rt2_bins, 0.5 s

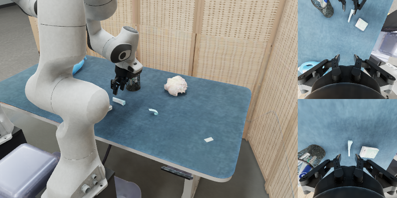R 455 -94 75, -2 26 -97, -100 6 4, 50. L 402 126 224, 0 -1 -100, -96 -29 0, 50. Camera -378 -704 691, 74 39 -55, 46 -89 0

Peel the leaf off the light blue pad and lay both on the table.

0 127 128 139 128 128 128 106 128 128 128 128 128 128 106
